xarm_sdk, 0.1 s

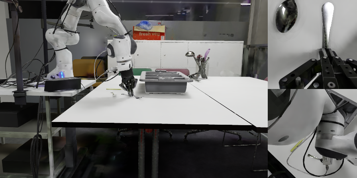R 516 -296 15, 16 15 -97, 71 66 22, 7. Camera 607 -1456 266, -6 98 -18, 100 6 0
arm.set_servo_cartesian([516.3, -295.8, 14.5, 167.1, -0.2, 132.9])
arm.set_gripper_position(65)

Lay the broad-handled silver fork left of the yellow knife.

arm.set_servo_cartesian([519.4, -296.4, 16.2, 167.1, -0.1, 132.9])
arm.set_gripper_position(1)
